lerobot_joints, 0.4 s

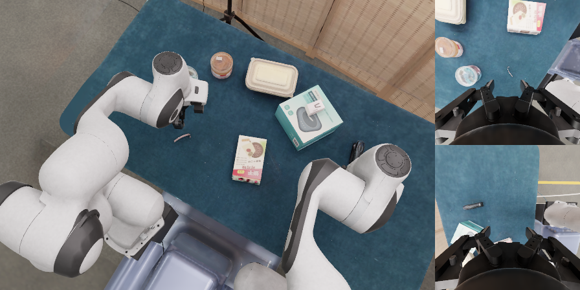R joints 0 -40 1 -154 0 113 45, 332 -248 315, 0 -1 -100, -100 -1 0, 85. L joints 7 -37 -3 -167 -3 131 24, 316 273 215, 1 -1 -100, -88 -47 -1, 63. Camera -4 -63 1341, 25 16 -96, 54 -84 0
{"right_j1.pos": -0.5, "right_j2.pos": -40.5, "right_j3.pos": 0.7, "right_j4.pos": -153.5, "right_j5.pos": 0.0, "right_j6.pos": 113.1, "right_j7.pos": 44.9, "right_grip.pos": 100, "left_j1.pos": 7.2, "left_j2.pos": -36.6, "left_j3.pos": -3.3, "left_j4.pos": -166.6, "left_j5.pos": -3.2, "left_j6.pos": 130.8, "left_j7.pos": 23.9, "left_grip.pos": 74}

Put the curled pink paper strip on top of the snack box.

{"right_j1.pos": -0.5, "right_j2.pos": -40.5, "right_j3.pos": 0.7, "right_j4.pos": -153.5, "right_j5.pos": 0.0, "right_j6.pos": 113.1, "right_j7.pos": 44.9, "right_grip.pos": 100, "left_j1.pos": 14.7, "left_j2.pos": -13.1, "left_j3.pos": -10.9, "left_j4.pos": -173.3, "left_j5.pos": -7.4, "left_j6.pos": 159.9, "left_j7.pos": -2.4, "left_grip.pos": 60}
